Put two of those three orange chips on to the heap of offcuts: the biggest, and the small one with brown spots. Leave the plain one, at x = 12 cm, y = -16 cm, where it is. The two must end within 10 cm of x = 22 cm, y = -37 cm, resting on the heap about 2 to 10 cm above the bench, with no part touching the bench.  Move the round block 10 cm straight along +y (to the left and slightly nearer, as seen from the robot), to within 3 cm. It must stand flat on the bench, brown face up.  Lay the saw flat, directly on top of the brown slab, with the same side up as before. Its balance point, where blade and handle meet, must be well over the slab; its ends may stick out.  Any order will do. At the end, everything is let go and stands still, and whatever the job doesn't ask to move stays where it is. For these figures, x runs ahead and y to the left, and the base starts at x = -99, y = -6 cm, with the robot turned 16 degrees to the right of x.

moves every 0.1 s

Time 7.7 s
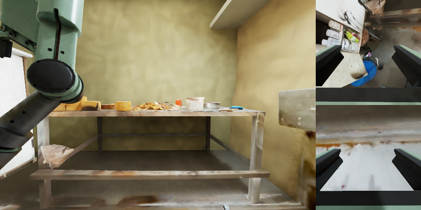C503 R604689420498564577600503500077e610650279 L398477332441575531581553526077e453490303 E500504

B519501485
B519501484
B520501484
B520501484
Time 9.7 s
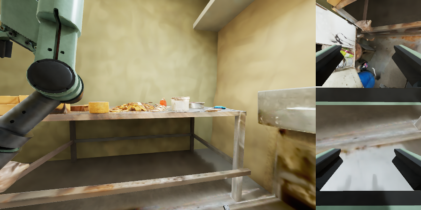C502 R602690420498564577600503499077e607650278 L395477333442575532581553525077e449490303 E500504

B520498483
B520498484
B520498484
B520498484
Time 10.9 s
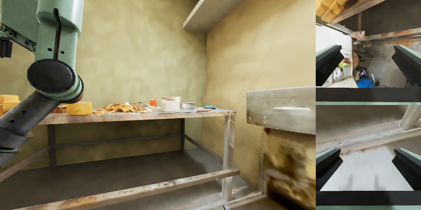C503 R605693421499564577600503499077e609654279 L398481336442575532581553525077e452494305 E500504

B520498483
B520498483
B521498484
B521498484
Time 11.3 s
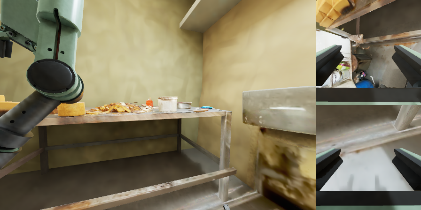C503 R607688420498564577600503500077e612649278 L400476333442575532581553525077e455489303 E500504

B521498484
B521498484
B520498484
B520498484
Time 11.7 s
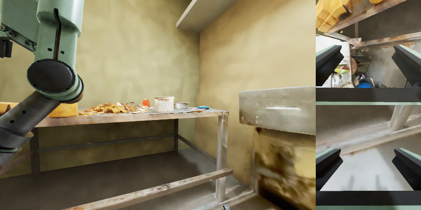C503 R605690418498564577600503500077e611651277 L399478331441575531581553526077e454491301 E500504

B520499484
B521499484
B521499484
B521498484
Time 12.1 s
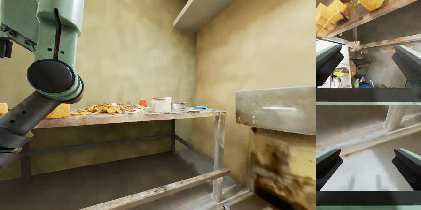C503 R606693422498564577600503500077e611653281 L399480335441575531581553526077e454493305 E500504

B521498483
B521498483
B521498483
B521498484
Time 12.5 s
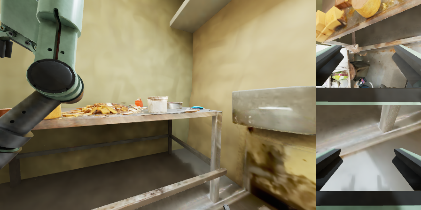C503 R604686421499564577600503499077e608646279 L397474335442575532581553525077e451487305 E500504

B521498484
B521498484
B521499484
B520499484
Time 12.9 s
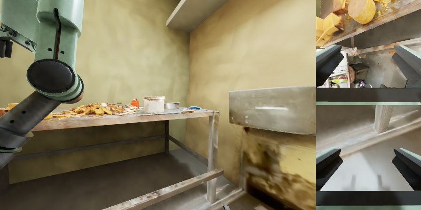C503 R604689419498564577600503500077e610650278 L398477331441575531581553526077e452490301 E500504

B520499484
B521498483
B521498483
B521498483
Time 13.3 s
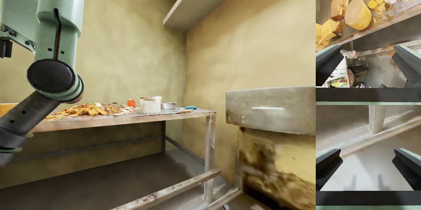C503 R605690418498564577600503500077e611650277 L399477331442575532581553525077e453490301 E500504

B521499484
B521499484
B521499484
B521498484
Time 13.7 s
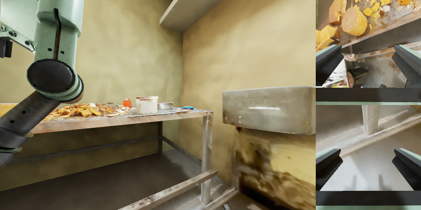C504 R605692419498564577600503500077e611653278 L399480332441575531581553526077e453493302 E500504

B521498484
B521498484
B521499484
B521499484
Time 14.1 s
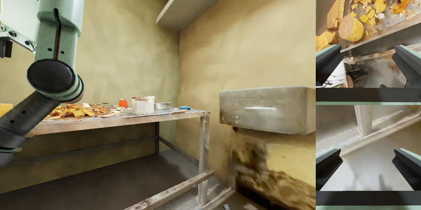C503 R608689418499564577600503499077e612650277 L401477332442575532581553525077e455490302 E500504

B521499484
B521499483
B521498483
B521498483
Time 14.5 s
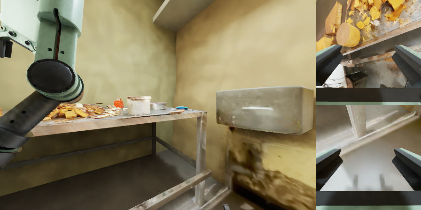C502 R603689420498564577600503499077e608649278 L397477333442575532581553525077e451489303 E500504

B521498484
B521499484
B521499484
B521499484
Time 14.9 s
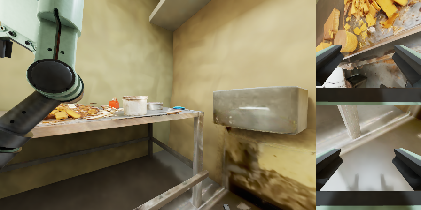C503 R604696420498564577600503499077e610657279 L398484334442575532581553525077e452497304 E500504

B521499484
B521499484
B521499484
B521499483
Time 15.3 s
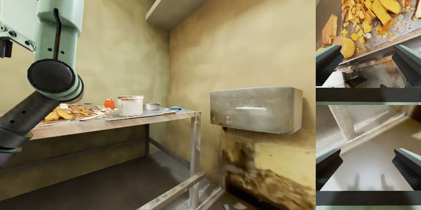C503 R605691418498564577600503499077e611652277 L399479332442575532581553525077e453492302 E500504

B521499484
B521499484
B521499484
B522499484
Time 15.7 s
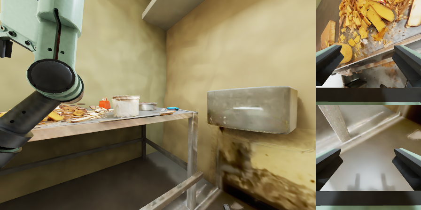C504 R604693421498564577600503500077e610654280 L398481333441575531581553526077e453494303 E500504

B522499483
B522499483
B521499484
B521499484
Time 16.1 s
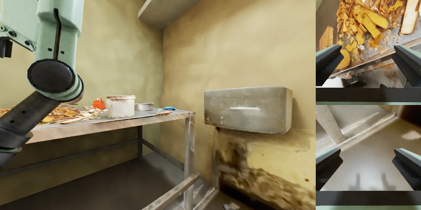C503 R607692424498564577600503500077e613653282 L400480336441575531581553526077e455493306 E500504

B521499484
B521499483
B521499483
B521499483
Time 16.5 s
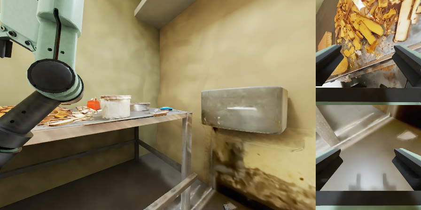C503 R610691418498564577600503500077e616652277 L404479331441575532581553525077e458492302 E500504

B521499484
B522499484
B522499484
B522499484
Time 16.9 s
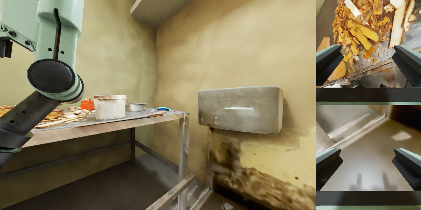C503 R608690422497564577600503501077e615650280 L402478332441575531581553526077e457490303 E500504

B522499484
B521499484
B521499484
B516499488
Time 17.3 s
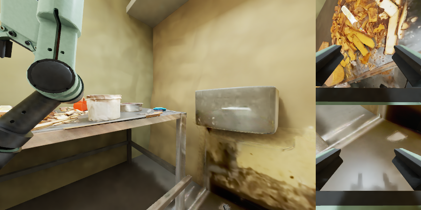C503 R605692420498564577600503500077e611653279 L399480333441575532581553525077e453493302 E500504

B511499492
B507499495
hold
hold
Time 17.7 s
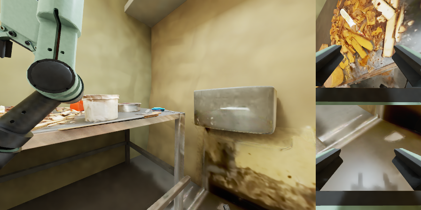C503 R603689420497564577600503501077e611650279 L398477331441575531581553526077e453490301 E501505

hold
hold
hold
E730529
E730529
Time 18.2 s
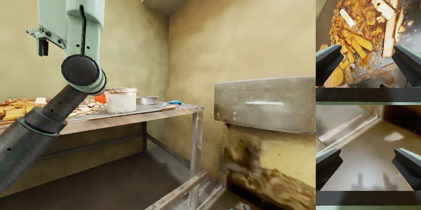C506 R629689402509564576599503486077e615649261 L413476345447575540584553514077e462489307 E513508

E685511
E615501
E543501
E508501
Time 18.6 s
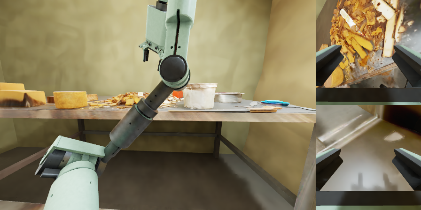C509 R700692290554564555570503428077e603653187 L493480376482575564575553460077e510493317 E546510

hold
hold
L494496503501498499500e498498500
L478488509505493493500e492492498
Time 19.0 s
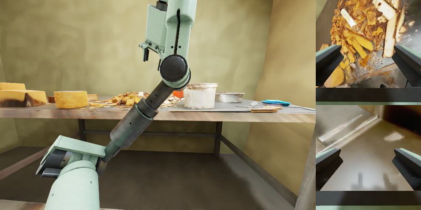C509 R700692289554564555569503428077e602653186 L493480377481574564575553460077e510493317 E546510

L456480516508487485500e485486496
L432476521510482480500e477479494
L413479521511478478500e472477493
L398489519509474477500e467475491
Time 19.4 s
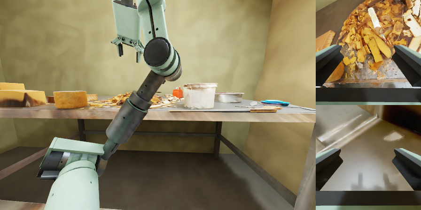C509 R700692289554564555569503428077e602653186 L461470386483568571595530495077e500484314 E546510

L392502515506474479500e464475491
L396514510504476482500e464478491
L404522506502477486500e466481491
L420527503499481490500e470485492
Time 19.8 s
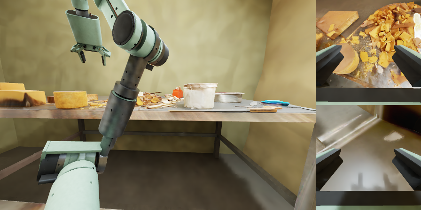C509 R700692289554564555569503428077e602653186 L418476389475570567595505531077e486475310 E546510

L440524501499487493500e476489495
L465515500499493496500e485493497
L487506499e494497499
L498501499
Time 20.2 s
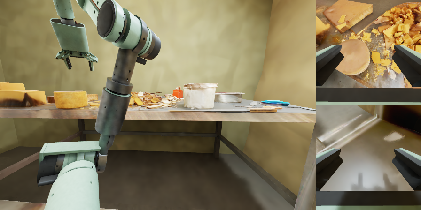C509 R700692289554564555569503428077e602653186 L405482389472572563592501540077e480472309 E546510

hold
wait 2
L501503502499502501500e499499501
L503511506494507502500e494497503
L506520510488513504500e487493507
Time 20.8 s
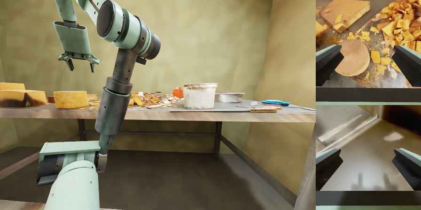C509 R700692289554564555569503428077e602653186 L406483390474574562594504535077e479472309 E546510

L509529513483519505500e481491511
L512535513479524506500e476489514
L515537512477529506500e472489517
L517538510477533506500e470489519
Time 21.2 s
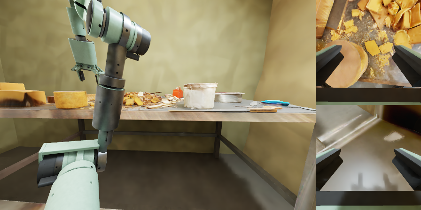C509 R700692289554564555569503428077e602653186 L412499396487590542598519489077e468467316 E546510

L517537507477536505500e469490520
L516532504478537504500e468491521
L516528502480536504500e469493520
L514522500484534502500e473495517
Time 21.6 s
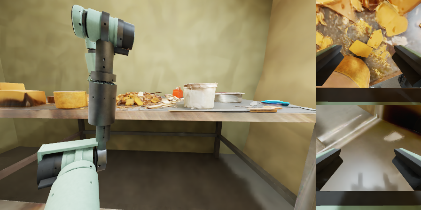C509 R700692289554564555569503428077e602653186 L419511398496598518579514440077e456464324 E546510

L512517499486532501500e475497517
L509513499489526501500e479498515
L507509499492519500500e484499511
L503505499495511500500e491500507
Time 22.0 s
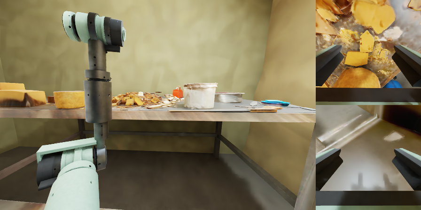C509 R700692289554564555569503428077e602653186 L423517398499600501548502412077e448463329 E546510

L501502499498504500500e496500503
hold
hold
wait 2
L500504502500502500495
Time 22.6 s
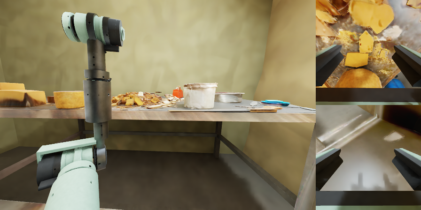C509 R700692289554564555569503428077e602653186 L423518398499600500545501411077e447462330 E546510

L500509503500503500495
L500511503500503500495
L500511503500503500494
L500511502500502500494
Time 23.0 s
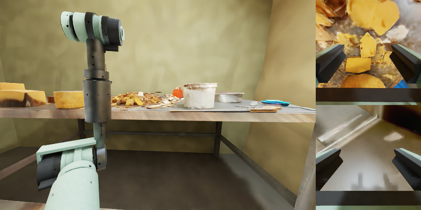C509 R700692289554564555569503428077e602653186 L423522399499600500542500409071e446462330 E546510

L500511501500501500495
L500508500500500500494
L501507500500500500494
L501505500500500500495
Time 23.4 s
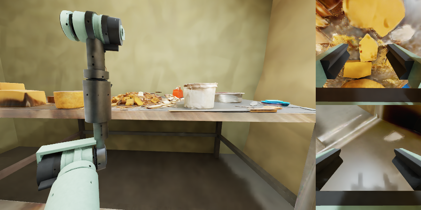C509 R700692289554564555569503428077e602653186 L423526399499600500541500409062e447462329 E546510

L500503500500500500494
L500501500500500499494
L500500500500500500495
L500500500500500500494
